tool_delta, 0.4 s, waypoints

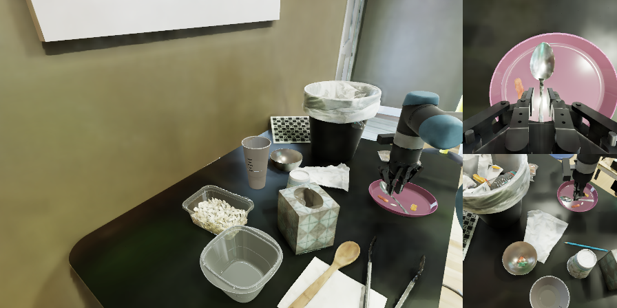R 498 508 690, 0 100 -1, 100 0 7, 19. Camera 553, -2 47 88, 100 4 0

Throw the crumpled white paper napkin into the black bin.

R540406456500501469531
